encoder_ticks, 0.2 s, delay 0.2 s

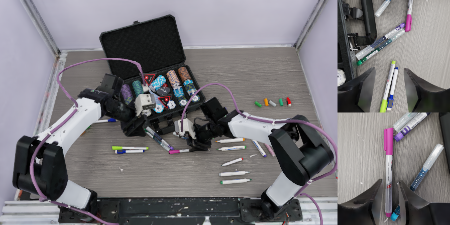R joints 34 95 48 -17 -38 -52, 226 -48 37, -7 70 -71, 100 10 0, 24. L joints -18 86 62 -45 41 48, 260 121 128, 3 -71 -70, -97 -20 16, 41. Camera -159 8 951, 50 2 -86, -1 -100 -3
2436,3130,2593,1852,1620,1454,24,1842,3030,2752,1534,2519,2598,41

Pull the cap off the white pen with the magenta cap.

2434,3151,2556,1911,1622,1455,25,1842,3030,2752,1534,2517,2598,42
